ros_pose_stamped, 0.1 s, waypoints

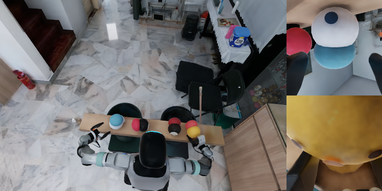R 266 -316 803, 85 43 -31, 45 -89 0, 55. L 239 308 874, 70 -62 -35, 69 72 10, 75. Camera -145 27 1869, 57 3 -82, 7 -100 1
right_pose: {position: {x: 0.2663, y: -0.3158, z: 0.8032}, orientation: {x: -0.787, y: -0.190, z: -0.571, w: 0.136}}
right_gripper: {position: 0.0552}
left_pose: {position: {x: 0.2394, y: 0.3084, z: 0.8743}, orientation: {x: 0.331, y: 0.752, z: -0.175, w: 0.542}}
left_gripper: {position: 0.0750}

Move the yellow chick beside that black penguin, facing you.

right_pose: {position: {x: 0.2662, y: -0.3138, z: 0.8152}, orientation: {x: -0.786, y: -0.191, z: -0.571, w: 0.139}}
right_gripper: {position: 0.0400}
left_pose: {position: {x: 0.2394, y: 0.3088, z: 0.8738}, orientation: {x: 0.330, y: 0.753, z: -0.170, w: 0.543}}
